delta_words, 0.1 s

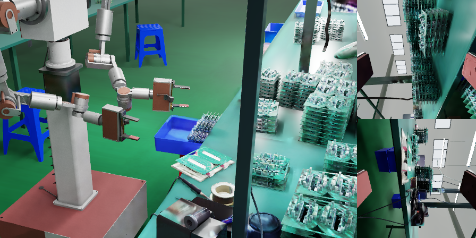R -185 846 1733, 91 6 -41, 5 -100 -4, 84. L 38 777 1936, 100 5 -6, -5 100 2, 84. Base. Camera 918, 0 42 91, 100 0 0

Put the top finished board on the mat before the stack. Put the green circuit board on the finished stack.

R right 0 tipaway 0 L right 0 tipaway 0 B510503499
